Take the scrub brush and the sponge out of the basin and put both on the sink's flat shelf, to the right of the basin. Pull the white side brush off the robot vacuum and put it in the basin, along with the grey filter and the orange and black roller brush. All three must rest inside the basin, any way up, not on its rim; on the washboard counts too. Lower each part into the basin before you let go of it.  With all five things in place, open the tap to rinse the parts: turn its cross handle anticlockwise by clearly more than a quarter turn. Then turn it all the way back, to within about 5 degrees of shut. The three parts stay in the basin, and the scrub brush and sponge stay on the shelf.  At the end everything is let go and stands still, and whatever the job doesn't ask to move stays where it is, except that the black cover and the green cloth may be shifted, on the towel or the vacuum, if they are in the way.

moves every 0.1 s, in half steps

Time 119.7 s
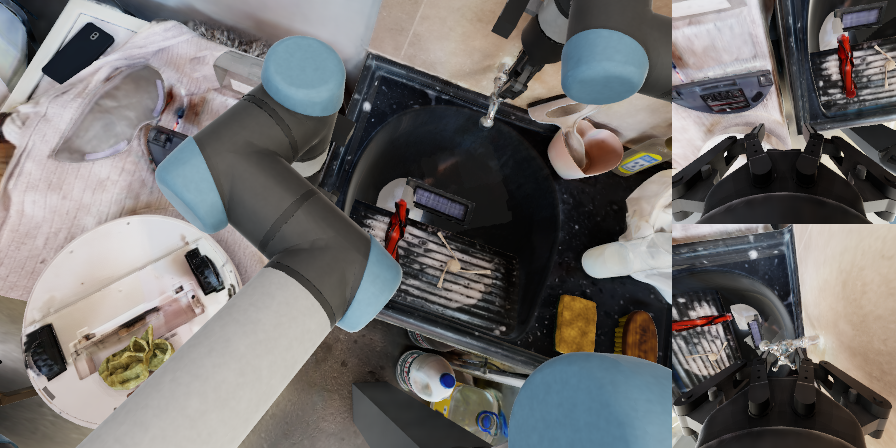C575 R593644345508599506549491587037 L499652290495599487587498451060

R498496502502500500523
R498482500502500500523
R496466500502500500523
R492422497500500500513
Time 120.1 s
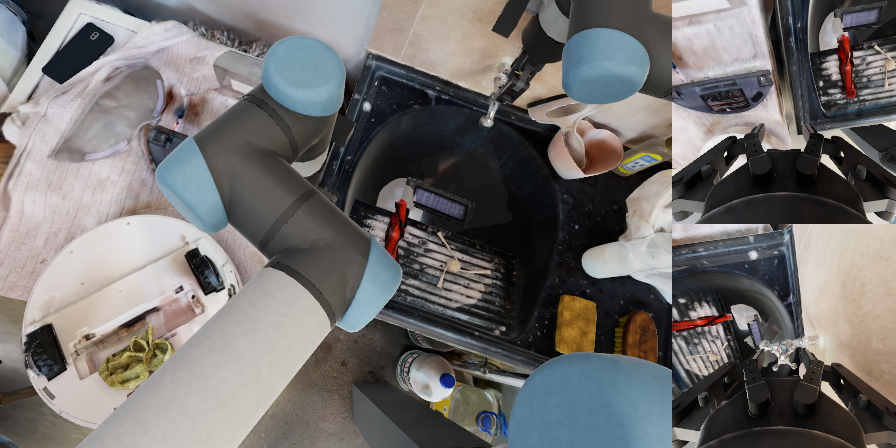C575 R593644345508599506549491587060 L499652290495599487587498451060

R490380495
R490390495
R490412495
R492442497
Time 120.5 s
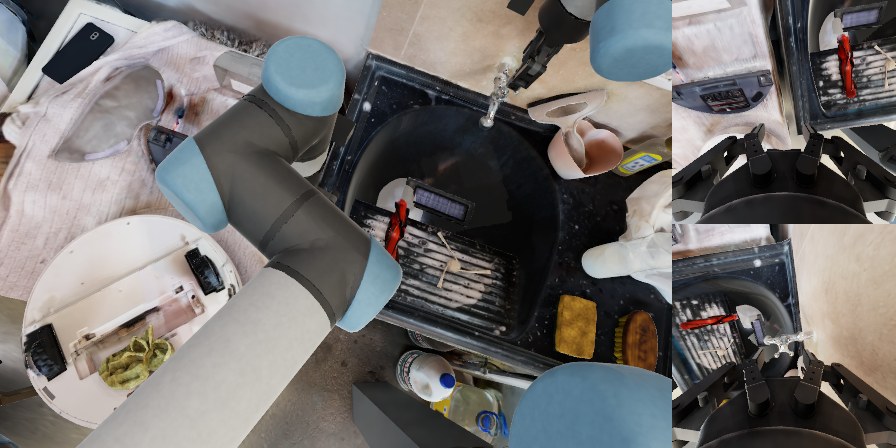C575 R592633344508600505549492587060 L499652290495599487587498451060

R494464498
R494476498
R496482500
R496486500
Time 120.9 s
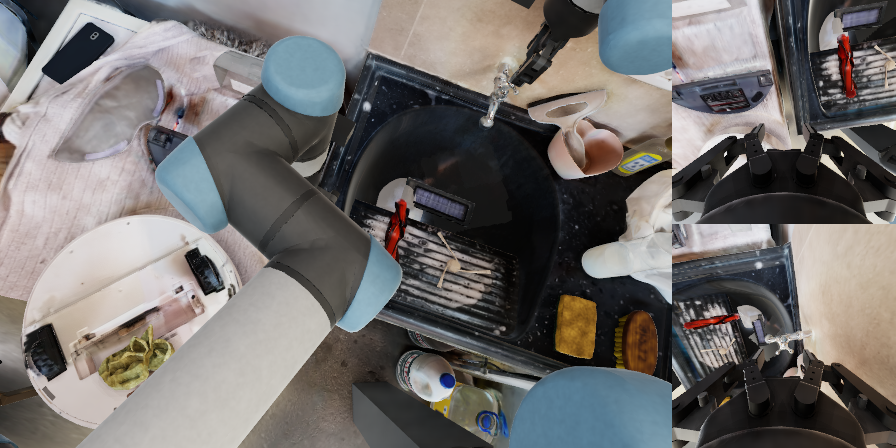C575 R592630344508600505549492587060 L499652290495599487587498451060

R496490500
R498496500
hold
hold
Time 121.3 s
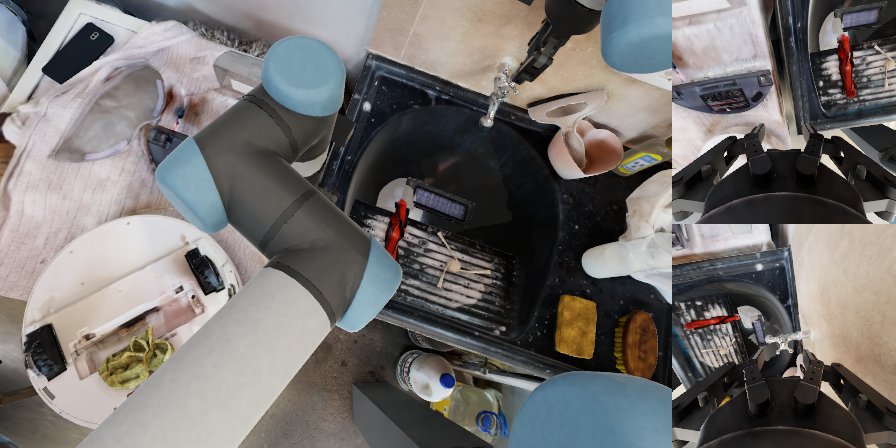C575 R591629344508599506549491587060 L499652290495599487587498451060

R502504500
R502504500
R502504500
R502504500
R502504500
R502504500
R500504500
R500504500
R500504500
R500504500
R500504500
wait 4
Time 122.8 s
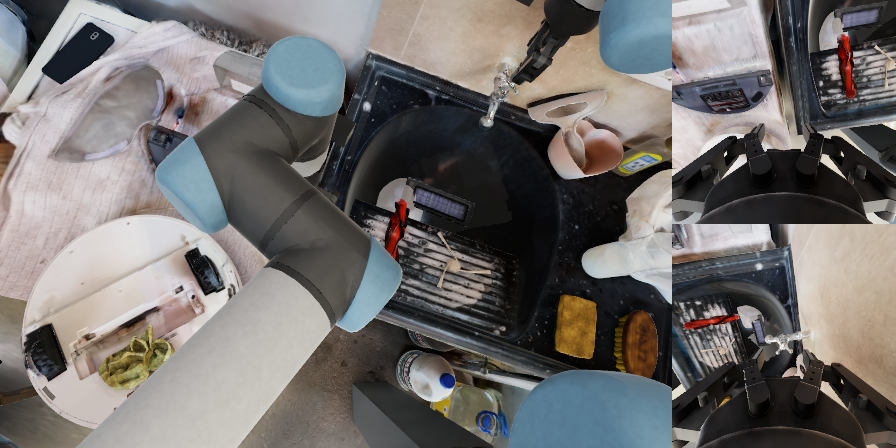C575 R591629344508599506549491587060 L499652290495599487587498451060

hold
hold
hold
hold
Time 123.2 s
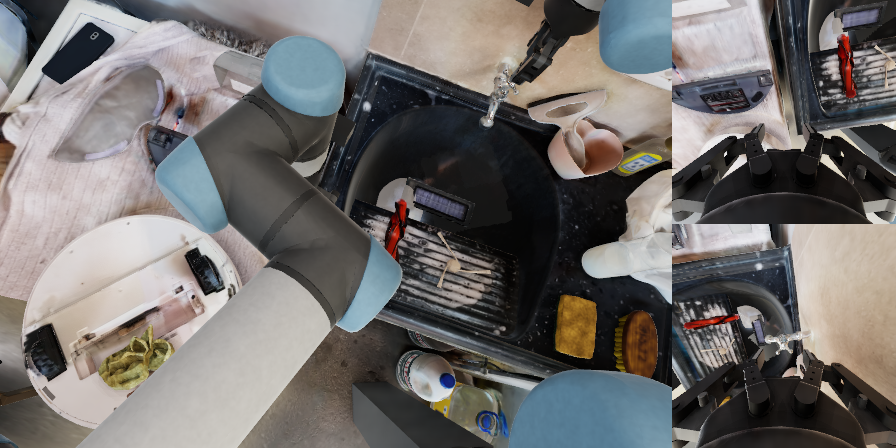C575 R591629344508599506549491587060 L499652290495599487587498451060

hold
hold
hold
hold
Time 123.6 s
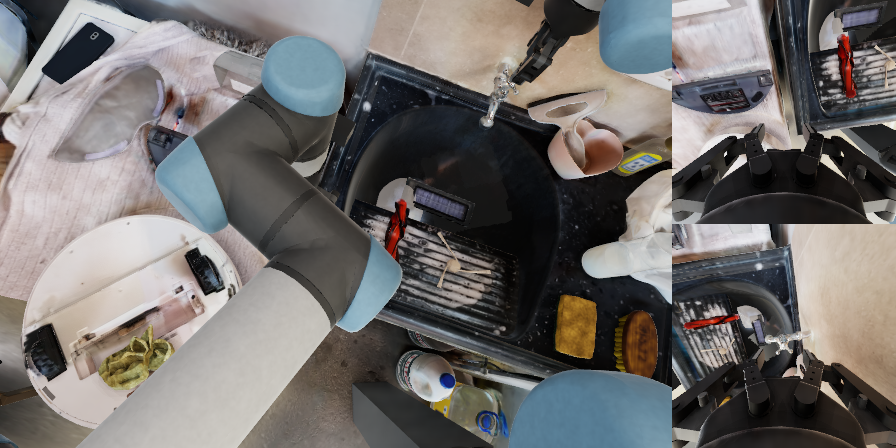C575 R591629344508599506549491587060 L499652290495599487587498451060

done
